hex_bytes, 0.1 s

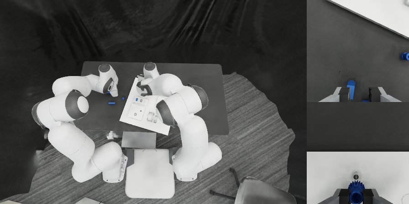R -33 1120 502, 0 100 0, 96 0 -29, 15. L -309 1113 488, 0 100 0, 16 0 -99, 22. Camera 1177, -1 95 31, 100 1 0

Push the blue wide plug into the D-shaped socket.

7FB7FE803800800800FFF7AD7CD80080E801866B37
